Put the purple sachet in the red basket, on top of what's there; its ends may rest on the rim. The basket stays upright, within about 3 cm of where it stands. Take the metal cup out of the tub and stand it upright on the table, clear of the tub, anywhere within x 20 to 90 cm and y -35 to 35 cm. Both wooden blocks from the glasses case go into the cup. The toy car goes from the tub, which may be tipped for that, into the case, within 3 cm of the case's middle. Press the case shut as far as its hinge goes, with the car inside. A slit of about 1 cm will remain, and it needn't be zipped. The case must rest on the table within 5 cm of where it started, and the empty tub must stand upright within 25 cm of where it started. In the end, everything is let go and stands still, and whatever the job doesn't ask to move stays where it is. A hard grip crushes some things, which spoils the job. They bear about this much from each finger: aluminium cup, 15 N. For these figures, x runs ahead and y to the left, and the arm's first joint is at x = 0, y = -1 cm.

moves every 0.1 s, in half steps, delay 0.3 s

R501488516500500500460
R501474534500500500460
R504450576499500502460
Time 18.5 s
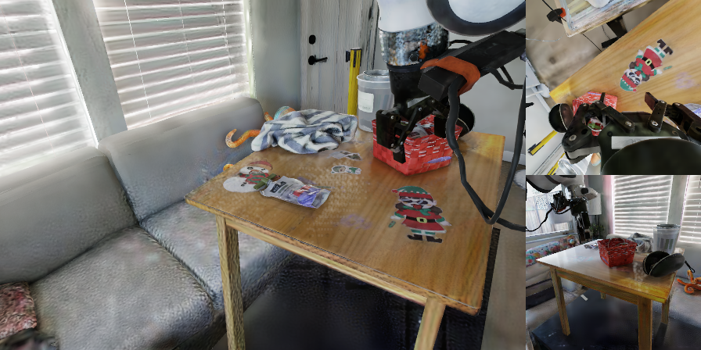C528 R565565383525596512412528461088e640466303

R505430618499500502471
R507430637495500506481
R506438639490500510491
R505450643487500513500
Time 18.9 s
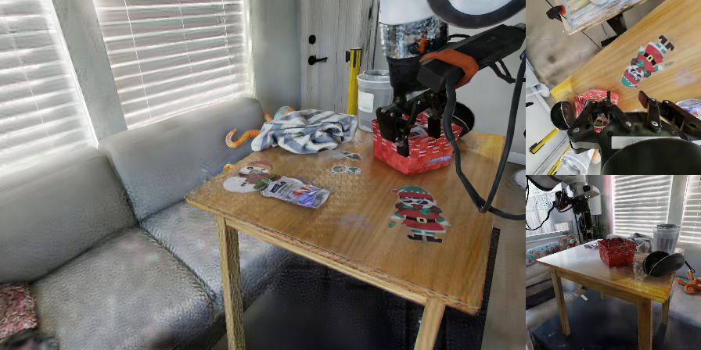C528 R566560389523596513412526461056e640466305

R503454644486500515500
R497456644487502517500
R493454646485502519500
R492456648484500521500
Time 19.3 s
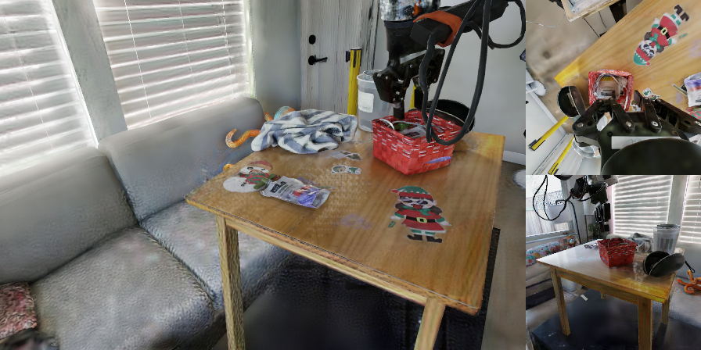C528 R568552410516598511410519461046e636466314

R493456649484500521500
R494462652485500519500
R494466652486500515500
R493476656490498510500
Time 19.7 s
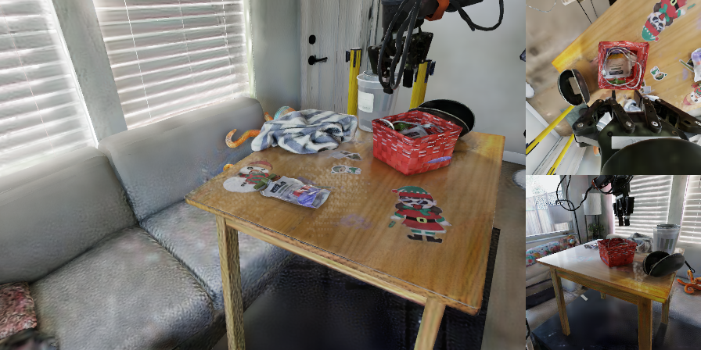C528 R569546431506600506408508462046e631467327

R492484658491498505500
R490492649492498504500
R491496639493498502500
R490496611495498504500
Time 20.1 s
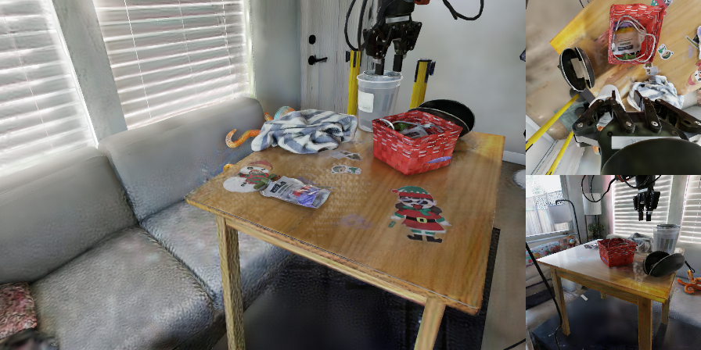C528 R570543452501600503407502462046e626473343

R492492585495496504500
R492488552
R494484531
R493482515
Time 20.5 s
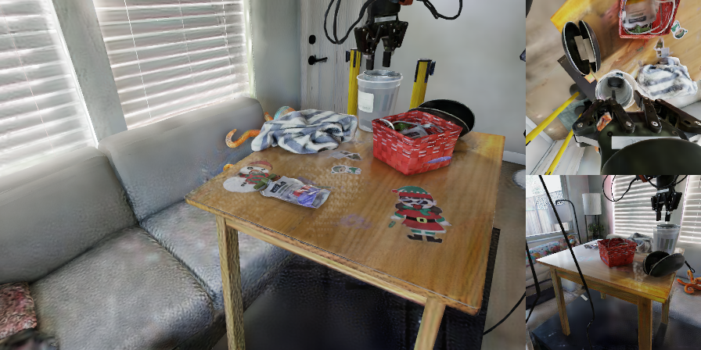C528 R570545469501600501407501462046e621481358

R497482508
R498484503
R499488502
R500492503
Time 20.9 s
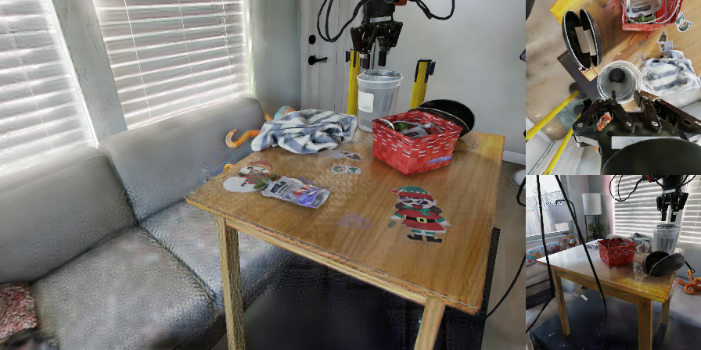C528 R569544473501600501408501462046e619485363

R500496503
hold
hold
hold
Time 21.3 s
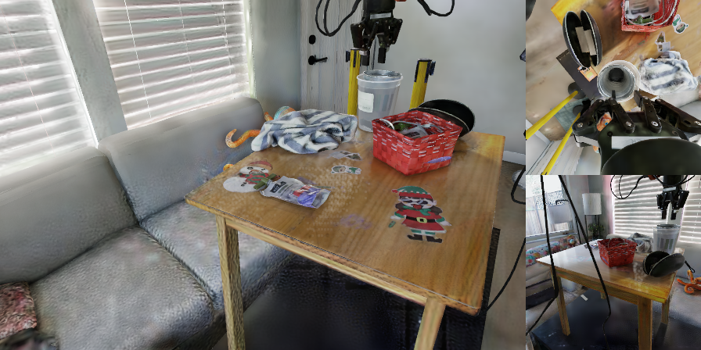C528 R569543473499600500408499461046e619485363

hold
hold
hold
R504504495
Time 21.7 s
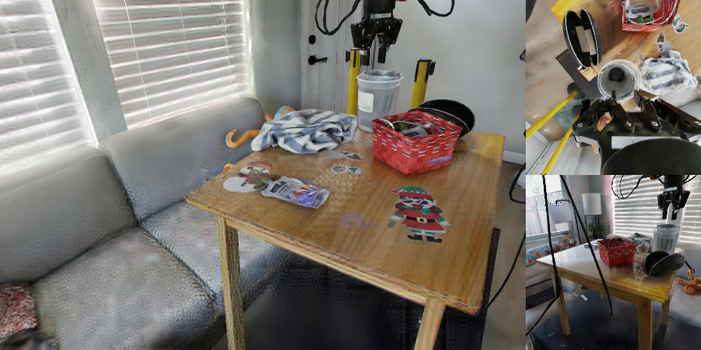C528 R569543473499600500408499461046e619486364

R509508495
R509508495
R513512493
R515516491
R513514490
R514514488
R514514488
R514512488
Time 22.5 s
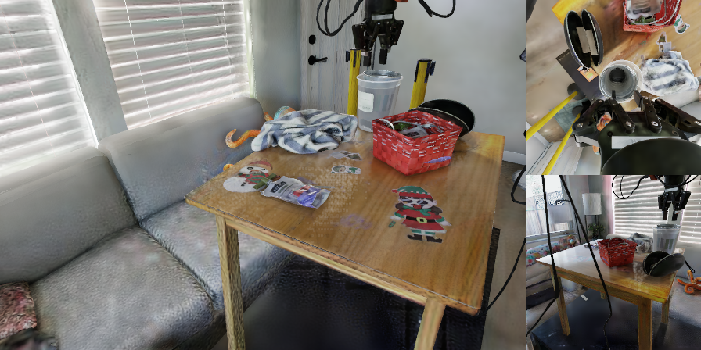C528 R571544473500600499408499461046e619486364

R515512487
R518510483
R515508484
R516508482
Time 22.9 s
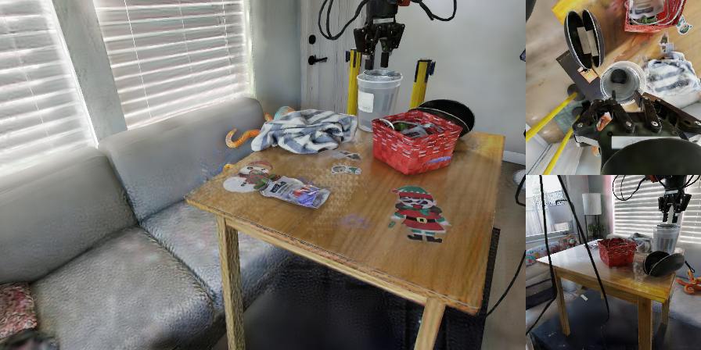C528 R572546473500600498408499461046e620486364

R519510482
R516508482
R515512484
R512514484
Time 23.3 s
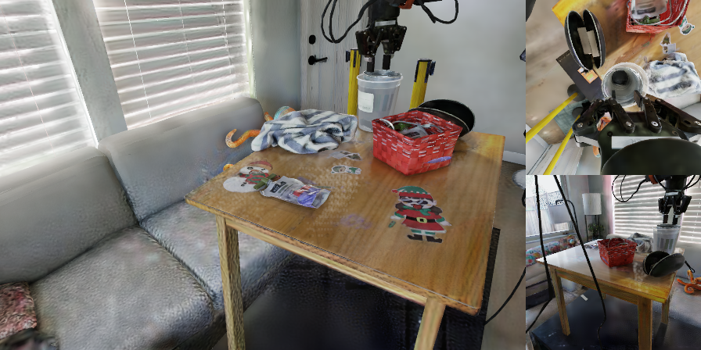C528 R573547473500600498408499461046e621485363

R509516485
R508518486504500501513
R508518486504500501513
R508516486504502501511
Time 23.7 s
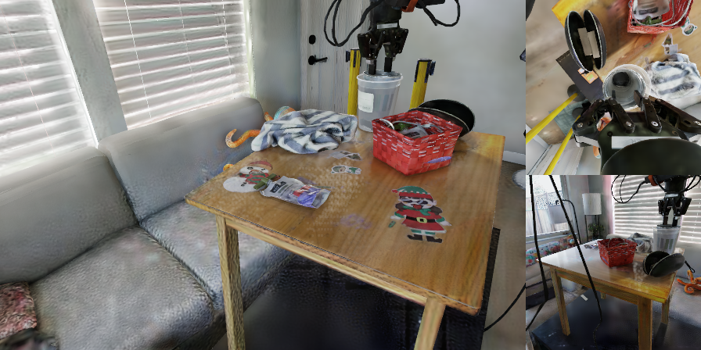C528 R574549473500600498408499461046e621484363

R508516486
R508518486
R508516486
R510518487
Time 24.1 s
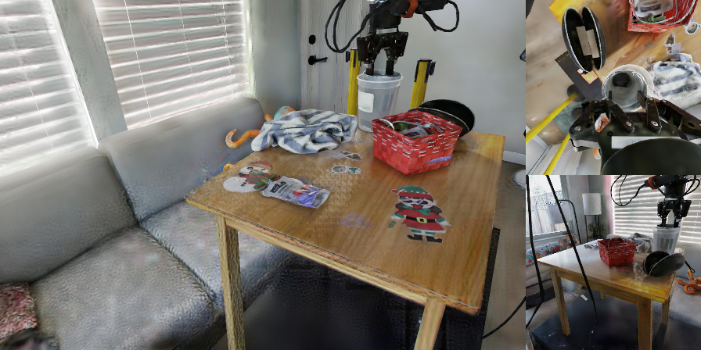C528 R574552473500600498408499461060e621484362

R510520487
R510520487
R510524487
R510528487
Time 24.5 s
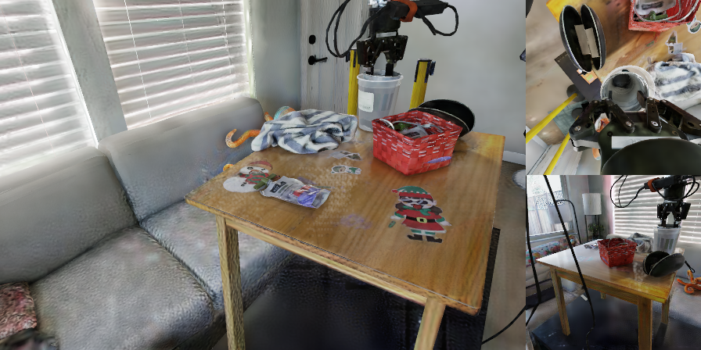C528 R574554473499600498408499461059e621484362

R510532487
R510534487
R510534487
R510538487
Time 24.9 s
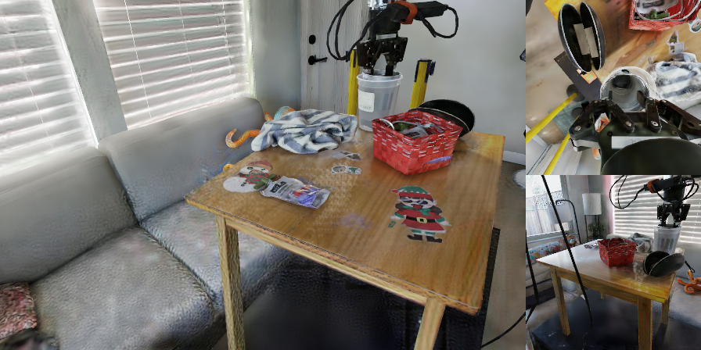C528 R574555472499600499408499461059e621483362

R500500500500500500500
hold
hold
hold
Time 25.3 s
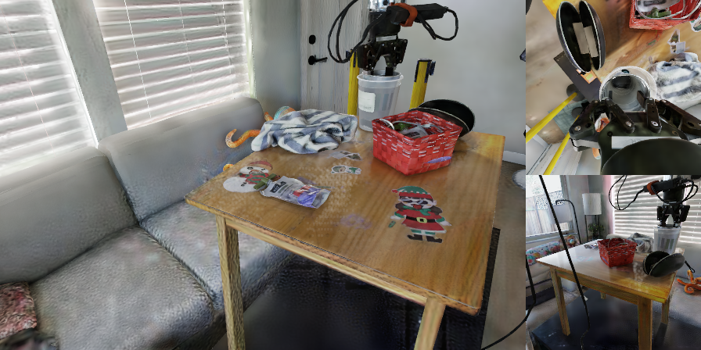C528 R574556472499600500408499461059e622483362

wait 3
R498478499
R500454497
R499408494
R498374493
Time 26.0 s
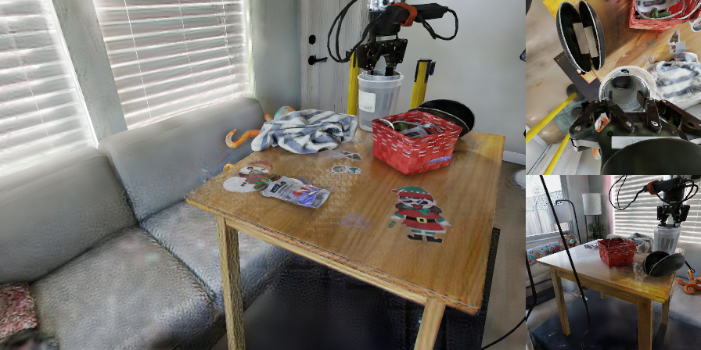C528 R574555472499600499408499461059e621483362

R495350491
R495340491
R494364472
R493392457
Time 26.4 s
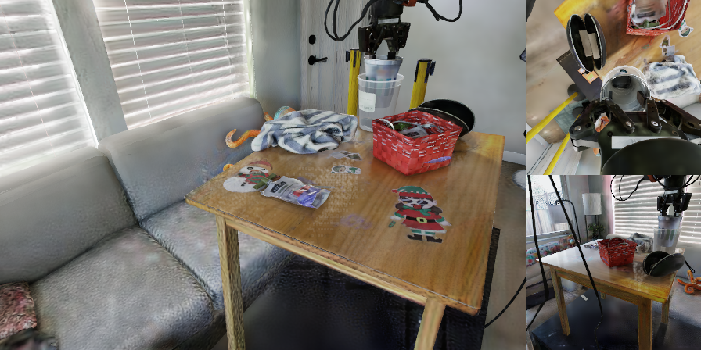C528 R574540471499600499408499460059e621483362

R494444419
R498478382
R503502346
R512518322501502498500
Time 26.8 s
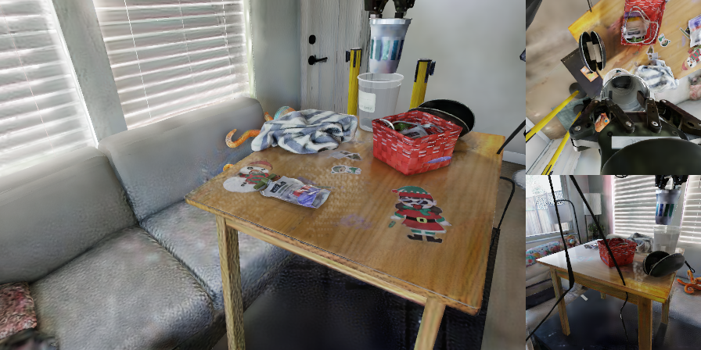C528 R573521466498600499409498459059e622481359

R519530309504500498500
R525542304506498499500
R529550305506496499500
R533556308507496501500
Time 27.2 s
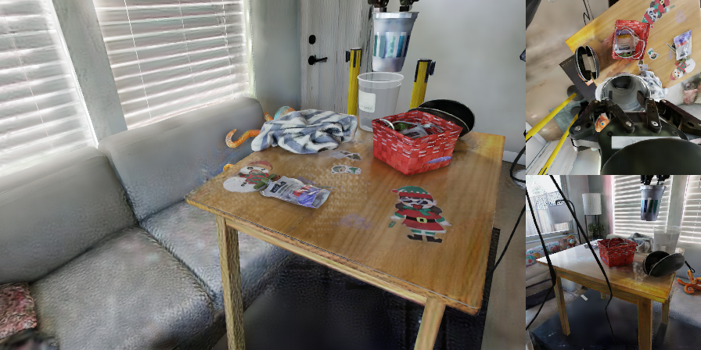C528 R571519447499600497410498457059e626473344

R533558310507496501500
R532560315507496501500
R530558318509496502500
R529558322508496503500
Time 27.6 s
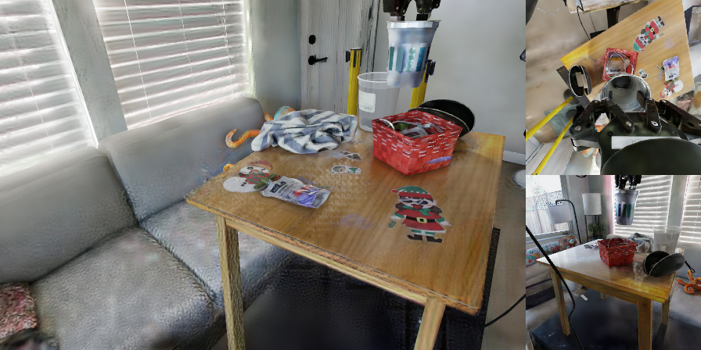C528 R571523421500600496412498452059e634467322

R529560332509496505500
R528564340509496505500
R527590367509498505500
R526612388509502505500
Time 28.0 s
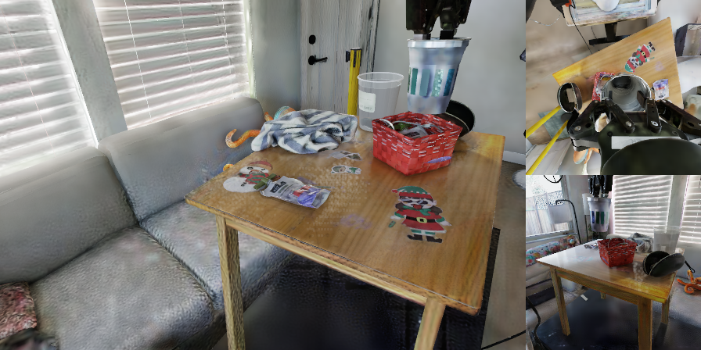C528 R573529395501600495416498446059e643467302

R523626424509504505500
R522630452508506503500
R519616472508506503500
R516602482508506503500
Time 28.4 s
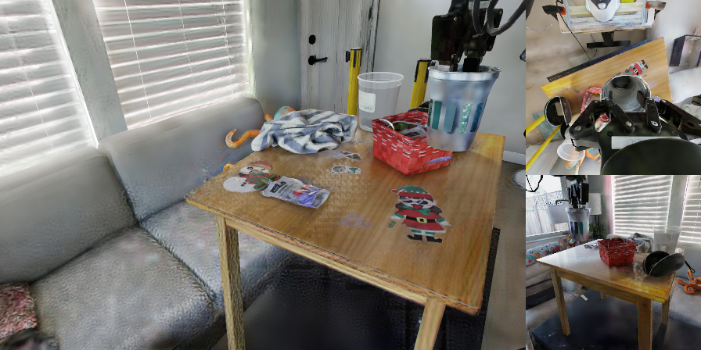C528 R574540377501600496418498443059e651471289

R511580489506506505500
R510564490506506505500
R509544492506506505500
R508528493506506502500
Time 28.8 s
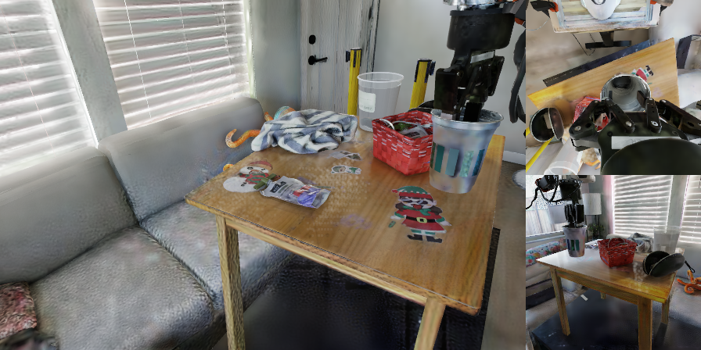C528 R575555375501600497418499443059e653472286

R506518495506506502487
R506514495506506502487
R506514495505506504489
R508514496505506504500
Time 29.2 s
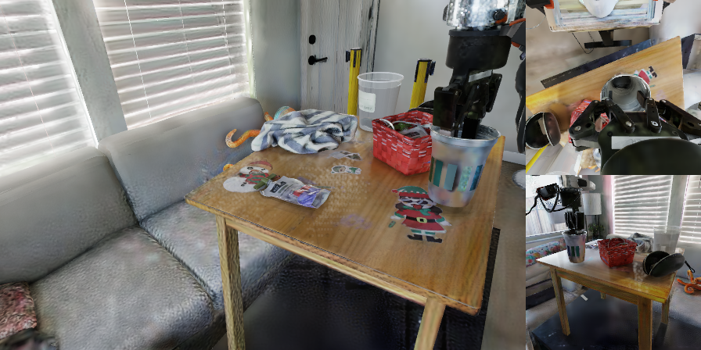C528 R575558374501600497417499444058e653472286

R508512496505504504500
R506508495
R505504496
hold
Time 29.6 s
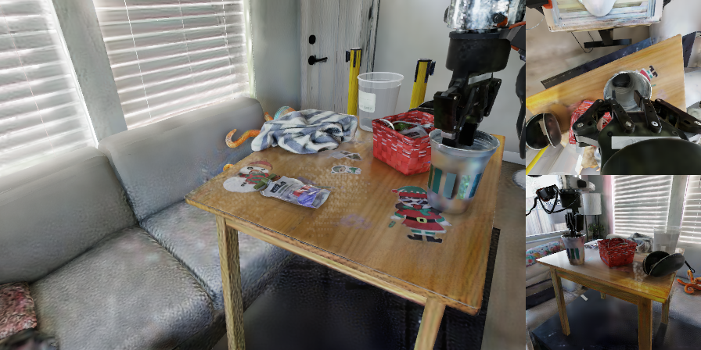C528 R575560374500600498416499445046e653472285

hold
hold
hold
hold
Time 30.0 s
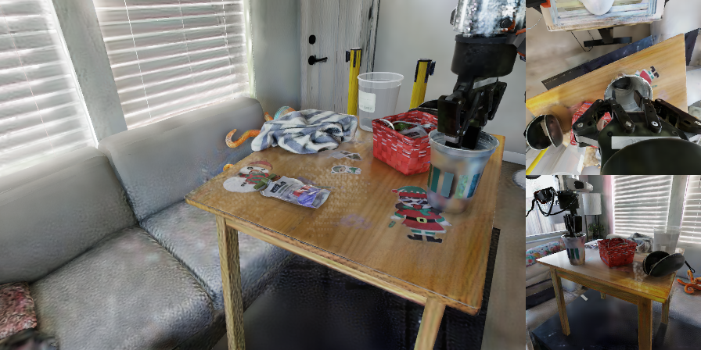C528 R576560373499600500416499446046e655473283

hold
hold
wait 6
R496498502
R497496500
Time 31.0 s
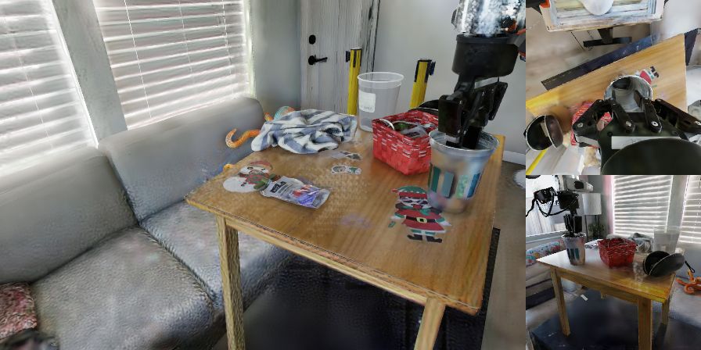C528 R576561373499600499416499446046e655473283

R499496502
R499496502
hold
hold
hold
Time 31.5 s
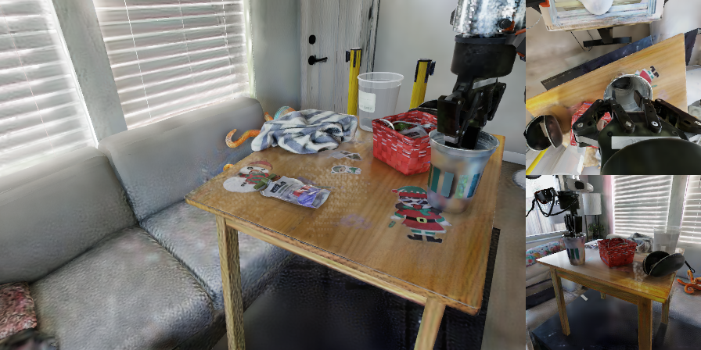C528 R576560374499600499416499446046e655473284

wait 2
R501478498
R501454498
R493424499
R483404502
R444426510501502498540
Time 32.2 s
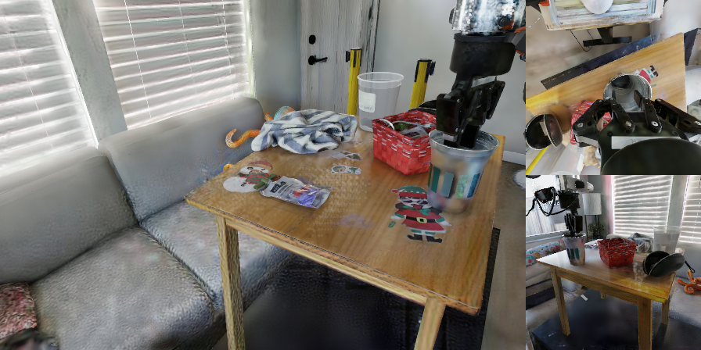C528 R575559374498600499416498445046e655473284

R407458516500502497540
R376500520499502494539
R354528521496502495530
R342546527496494495520
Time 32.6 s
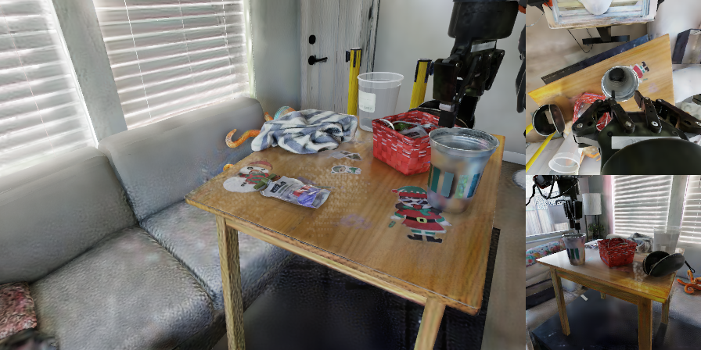C528 R569546375496600501417498444058e652472287

R343556530497488498511
R346562532498484496500
R352564535501480496500
R352566535502480497500
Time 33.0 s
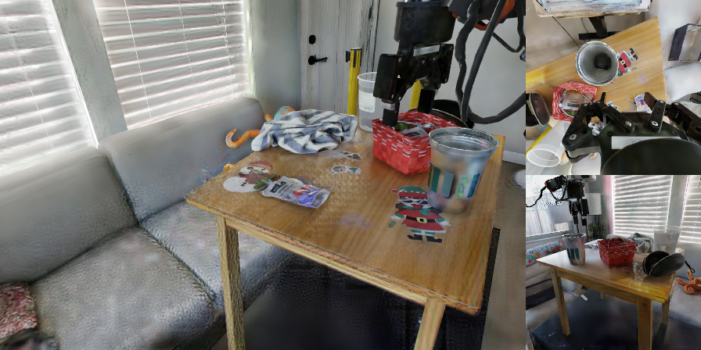C528 R548551377497600500419498441088e642468300

R350566533502480497500
R364560529502482497500
R378554527501482498500
R411548520503490500500
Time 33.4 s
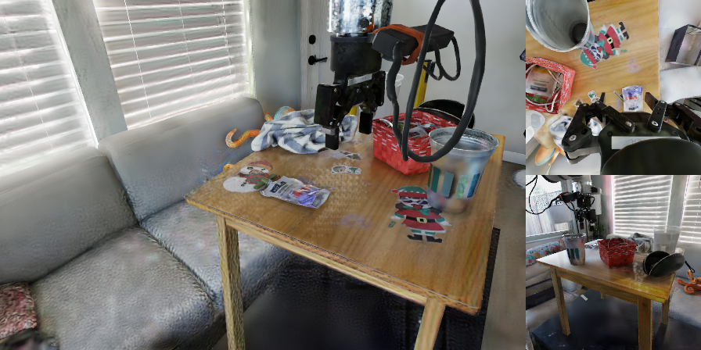C528 R528561381498600499427498432088e628467317

R441544515
R467528510
R482510504
R489496501506502499500
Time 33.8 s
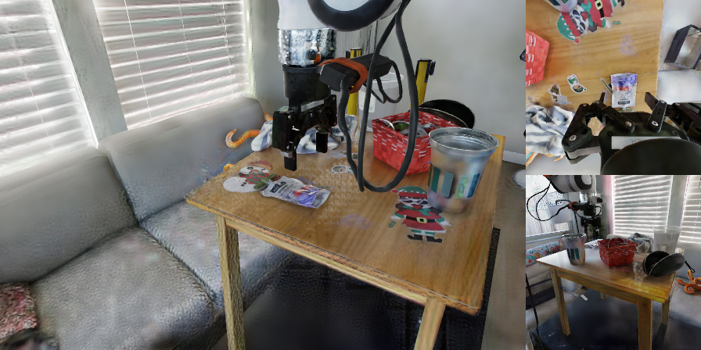C528 R514570384499600497433497426088e618470330

R493490499507502501500
R494490498507502501500
R497492498506502499500
R501496498
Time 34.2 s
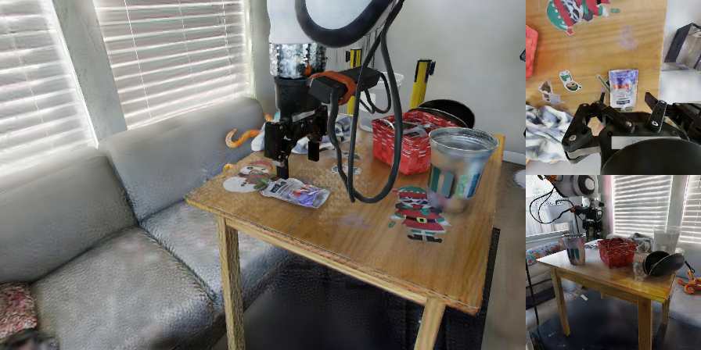C528 R512572385499600497433497426088e616472333

R503496500
R504498501
R504498501
R504498501
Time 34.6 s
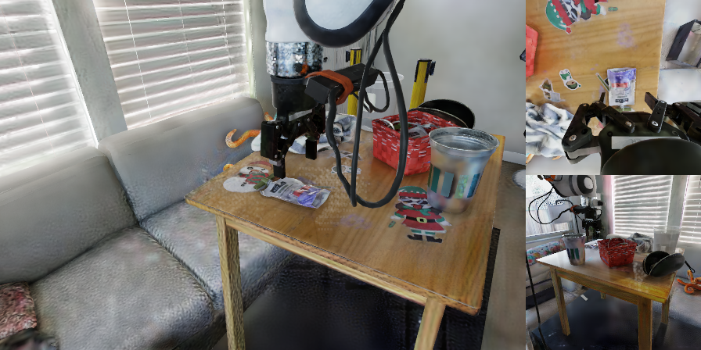C528 R511572384499600499432499426088e616472333

R504498501
R504498501
R504500501
R504500501
R504502501
R504502501
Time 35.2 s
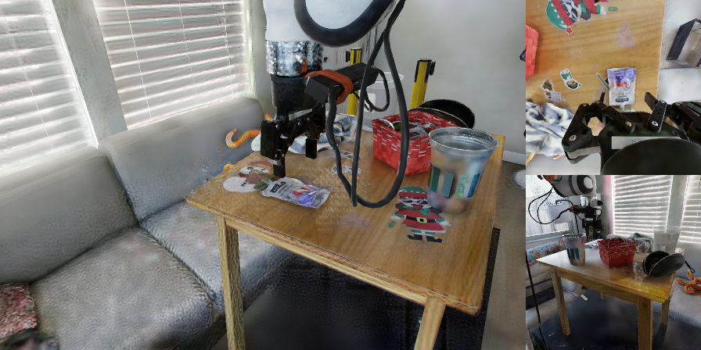C528 R511571384499600500432499426088e616472333

R504502501
R504502501
R504502501
R504502498
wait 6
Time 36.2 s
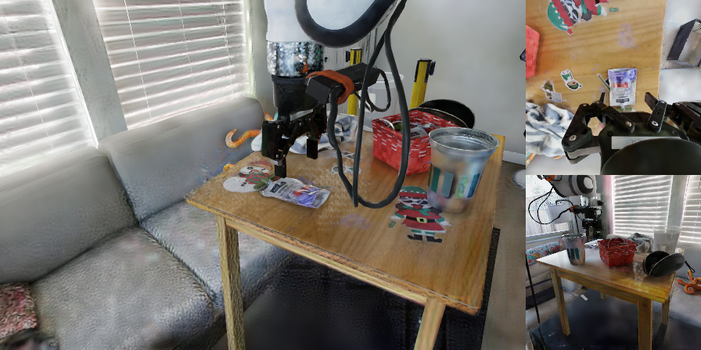C528 R512572384499600500432499427088e616471333

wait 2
R498518499500496500500
R500536497500492500500
R498552496500488500500
R498564496500488500500
R494564498500490500500
R490564500499494502500
R487556500
R486550502
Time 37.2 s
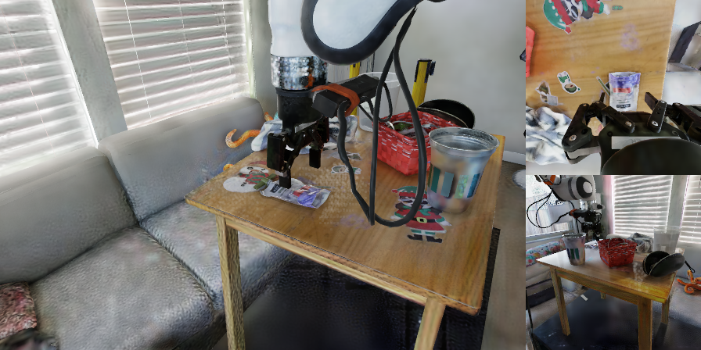C528 R513578383500600500435500424088e616472333

R486542505
R486536505
R488526506
R488518506
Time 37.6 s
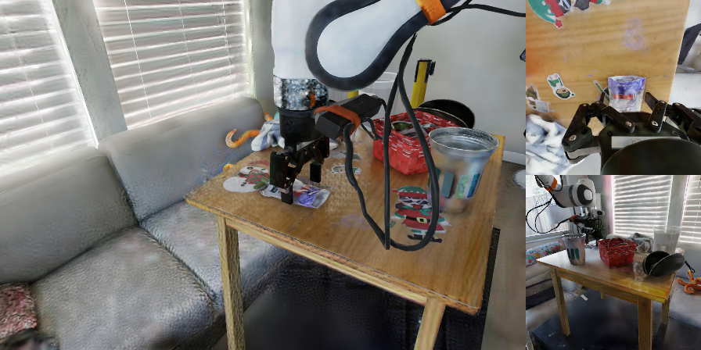C528 R513585383499600500436499423088e614473335

R488514506
R488512506
R488512506
R489510504
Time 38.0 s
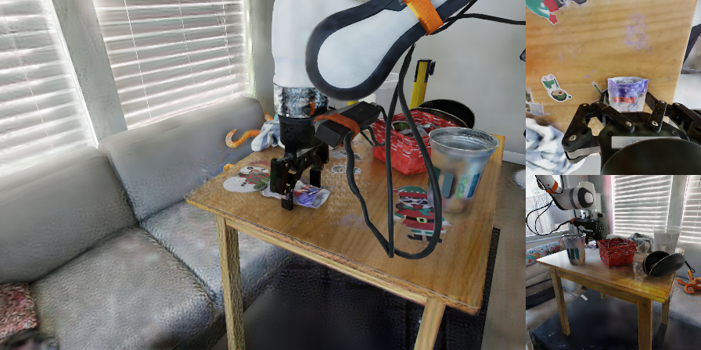C528 R513587383499600500436499423088e614473336

R490510503
R490510503
R492510501
R492510501
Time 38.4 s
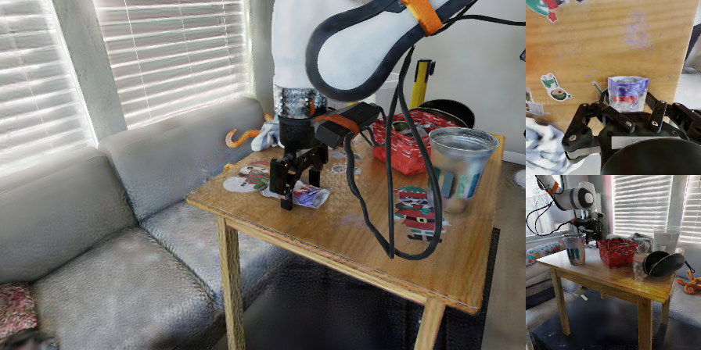C528 R513587383499600500437499423088e613473336

R492500501
R492490501
R494490501498500499492
R496490499498500499492
R498490499500500497494
R505490494
R503490492
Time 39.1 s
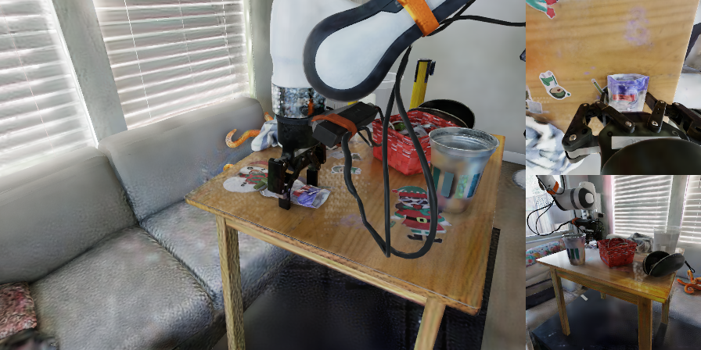C528 R511586384498600500437499423079e613473337

R503490492
R503490492
R503490492
R503490492
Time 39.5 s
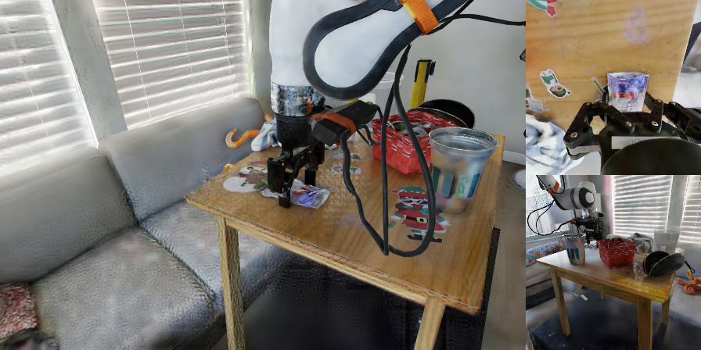C528 R512587384498600500437499423081e613473336

R502490494
R501490496498500499460
R501492498500500500460
R501494498500500500460
R503496500500500500460
R503498500500500500460
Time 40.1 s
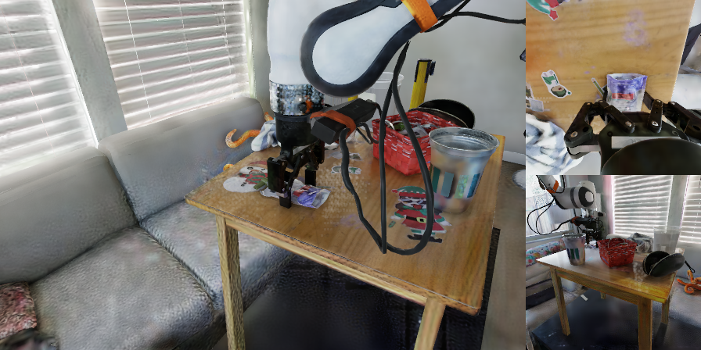C528 R512586384499600500437499422072e613473336

R503498500500500500460
R503498500500500500460
hold
hold
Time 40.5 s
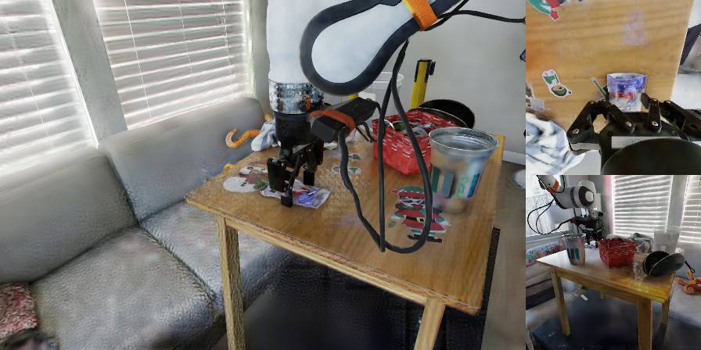C528 R512585384499600500437499422070e613473336

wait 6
R506476502
R512454504
R530414513
R544384521
R569380535
